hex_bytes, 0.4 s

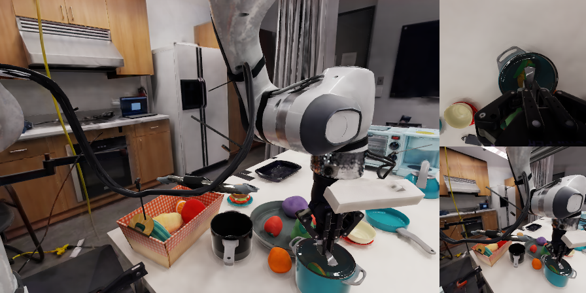R 207 324 377, 0 100 1, -99 0 -11, 12. Camera 433, -1 26 96, 100 3 0

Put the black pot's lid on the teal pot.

8018017FF800800800FFF
